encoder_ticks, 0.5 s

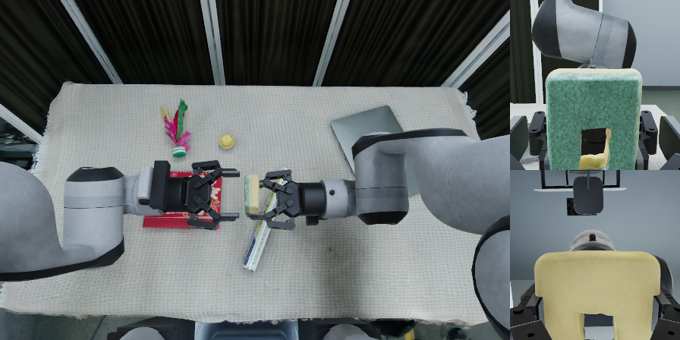R joints -27 14 22 -153 83 94 -30, 342 -23 192, -1 100 0, -100 -1 0, 59. L joints 7 5 -3 -155 -87 89 115, 343 12 235, -1 -100 1, -100 1 0, 85. Camera 156 -15 849, 37 -2 -93, -2 -100 1
1738,2206,2300,305,2991,3113,1702,59,2122,2104,2013,280,1063,3058,3357,85

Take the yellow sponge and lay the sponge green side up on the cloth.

1738,2206,2300,305,2991,3113,1702,19,2101,2103,1990,279,1020,3075,3356,85
